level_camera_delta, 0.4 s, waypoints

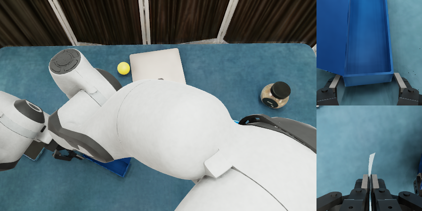R -198 749 270, 0 100 -1, -31 -1 -95, 2. L -269 841 175, 57 78 -23, -45 7 -89, 49. Camera 866, -1 93 38, 100 1 0

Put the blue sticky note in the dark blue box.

R524504363500515500498 L500500500500500500460
